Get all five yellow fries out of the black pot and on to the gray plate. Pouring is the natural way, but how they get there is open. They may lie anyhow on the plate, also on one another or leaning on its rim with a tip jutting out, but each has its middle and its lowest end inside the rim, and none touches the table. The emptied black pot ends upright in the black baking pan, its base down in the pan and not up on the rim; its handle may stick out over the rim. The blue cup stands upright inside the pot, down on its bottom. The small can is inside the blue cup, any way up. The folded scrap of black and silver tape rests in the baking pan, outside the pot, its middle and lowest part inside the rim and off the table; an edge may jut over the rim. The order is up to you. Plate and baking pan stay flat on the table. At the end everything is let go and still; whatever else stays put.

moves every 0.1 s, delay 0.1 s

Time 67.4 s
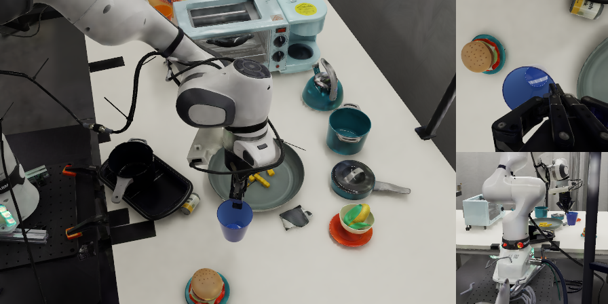C548 R502730415493598483519518596003e406604442

R466487523499499496497
R465487524500499496497
R462487527500499496497
R468489523500499496497
R467488524500499496497
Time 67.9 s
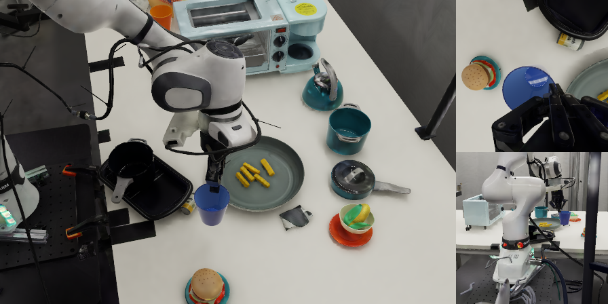C548 R490726424493598482516519597003e394597441

R466488526500499496497
R463488529500499496497
R468489525500499496497
R467488527501499496497
R465488527501499497497
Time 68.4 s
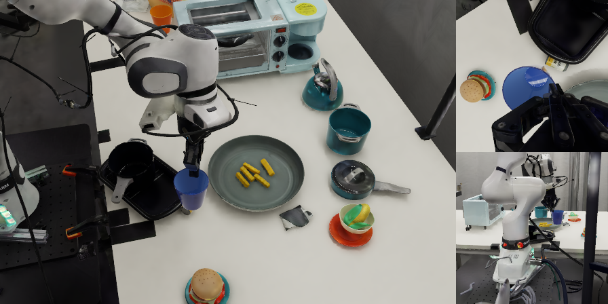C548 R477723434495598481514519597003e381593437

R461487530501499497497
R466488525
R464488526500499498497
R463487526
R460487529500499498497
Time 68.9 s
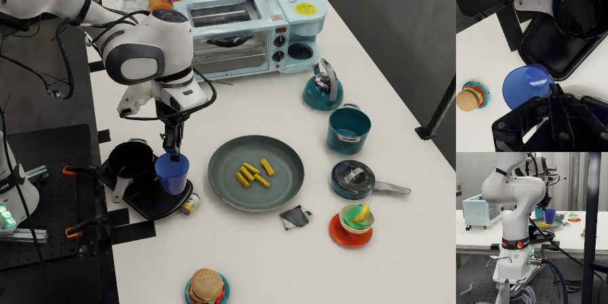C548 R465719443496598482511518598003e369591433

R466489524
R465488525500499498497
R463488525500499498497
R460487528500498498497
R466489524
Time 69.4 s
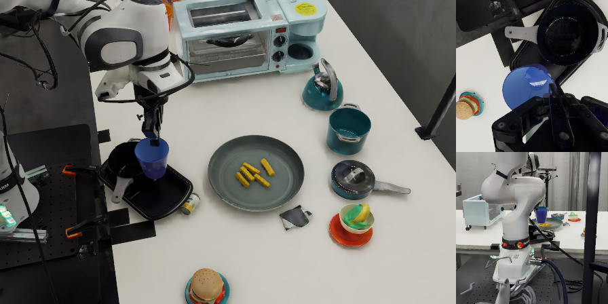C548 R453716452497598482508519598003e358591429

R468491523e468505487
R470493521500500498497e472505489
R472495520
R475496518501500499497
R478497516
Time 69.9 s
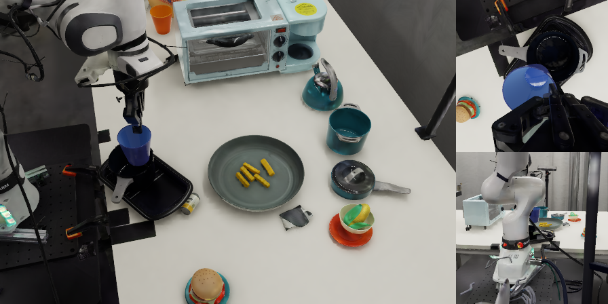C548 R444714459499598480506520598003e350592426

R481497515
R486498512
R489501510
R491504509
R492507509
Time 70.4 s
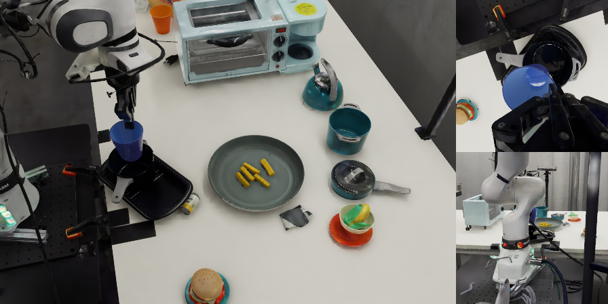C548 R439714461499598480505520598003e346593424

R492508511
R493509512
R495508512
R498506511503501499497
R500504511503501499497
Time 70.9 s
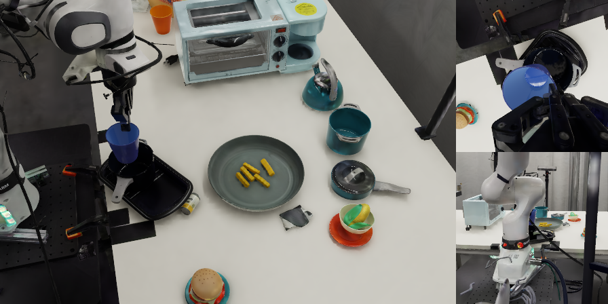C548 R437715461498598479505521598003e346593424

R501503511503501499497
R501503511503501499497
R501503511503501499497
R500503509
R500503505
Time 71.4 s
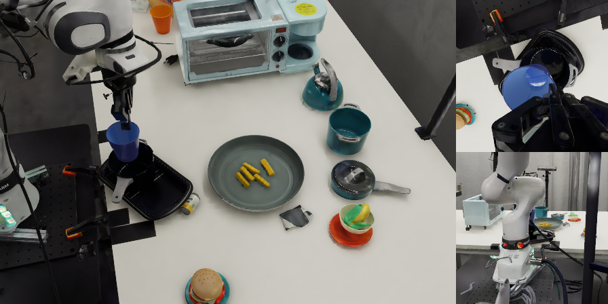C548 R437716463499598481505519598003e346593424

R500503502
R501502500
hold
hold
hold
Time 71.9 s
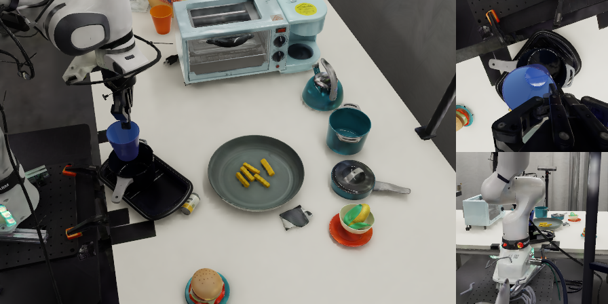C548 R437716464499598482506518598003e347593424

hold
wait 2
R501509500
R501519500
R501528499
R500534497
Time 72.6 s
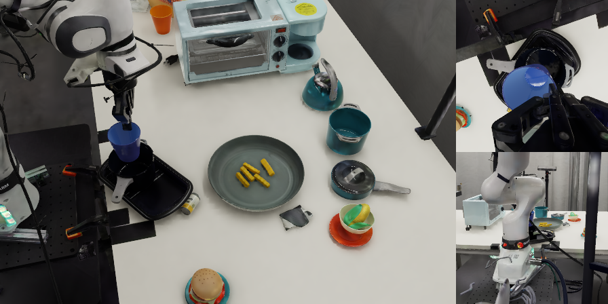C548 R437719464499599483506517598003e349592425

R501535496
R502535494
R502533493
R502530493
R502522493
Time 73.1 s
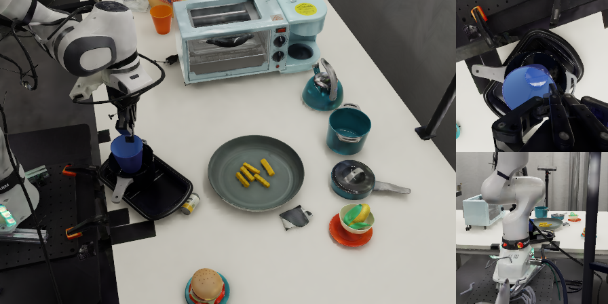C548 R437731465498599484506517598003e358591431

R503518493
R503515493
R503513492
R502509492
R502509493
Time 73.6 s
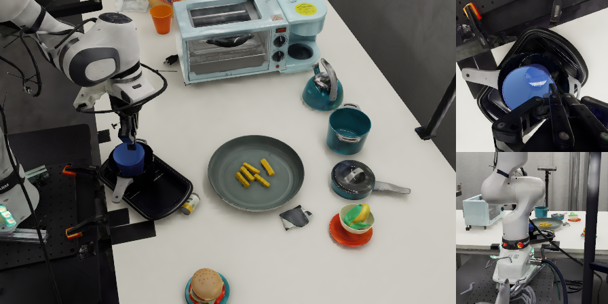C548 R437737465498599483506517598003e365591435

R502509493
R502508493
R501508493
R501507493
R501505493
